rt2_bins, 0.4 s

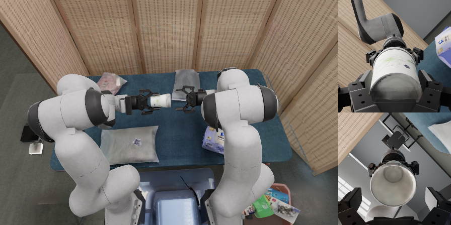R 470 -19 244, -6 100 0, -71 -4 -70, 85. L 462 78 245, 6 -100 0, -68 -4 -73, 62. Camera -165 14 1121, 54 0 -84, 0 -100 -1

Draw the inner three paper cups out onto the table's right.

0 127 139 127 128 128 128 0 127 128 128 129 127 128 69
